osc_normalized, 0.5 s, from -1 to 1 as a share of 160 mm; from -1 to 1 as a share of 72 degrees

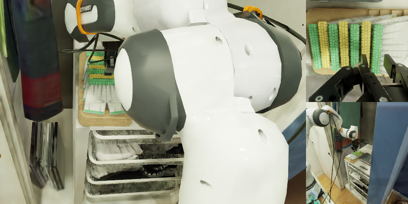R 635 98 108, 0 0 -100, -100 -2 0, 33. Camera -10 184 885, 55 -22 -81, -9 -98 20

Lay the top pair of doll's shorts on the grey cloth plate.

[-0.058, 0.007, -0.202, 0.000, 0.000, 0.000, 0.25]
